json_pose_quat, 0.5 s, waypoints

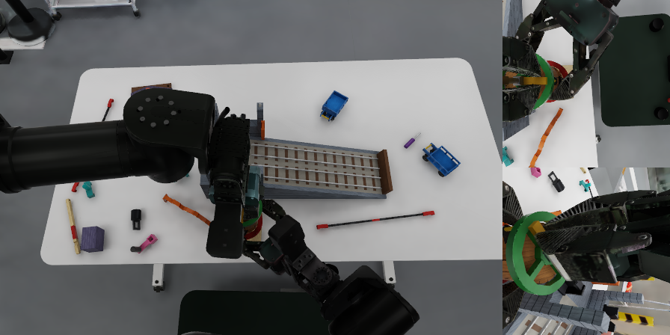R 350 47 119, 65 61 -45, 67 -74 -3, 64. L 328 43 188, -7 1 -100, 7 100 0, 10. Camera 146 -4 860, 39 4 -92, 2 -100 -4
{"right": {"position": [0.350, 0.047, 0.119], "rotation": [0.204, -0.796, -0.299, -0.485], "gripper": 0.064}, "left": {"position": [0.328, 0.043, 0.188], "rotation": [0.034, -0.037, -0.999, -0.002], "gripper": 0.010}}

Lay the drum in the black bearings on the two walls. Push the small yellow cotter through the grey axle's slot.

{"right": {"gripper": 0.023}, "left": {"position": [0.338, 0.046, 0.233], "rotation": [0.026, -0.025, -0.999, 0.012], "gripper": 0.022}}
